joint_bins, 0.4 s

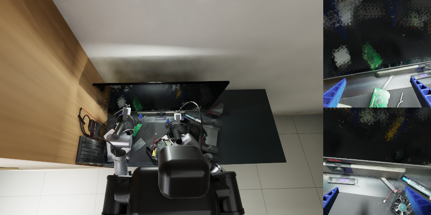R joints -14 -13 36 -123 17 78 -53, 419 -73 148, 78 7 -62, 10 -100 0, 103. L joints -8 9 8 -137 16 84 93, 437 221 224, 79 -13 -60, -15 -99 1, 103. Camera 67 40 1253, 37 -1 -93, -3 -100 0

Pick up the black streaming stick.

107 142 155 171 147 125 166 255 128 128 128 128 128 128 128 255
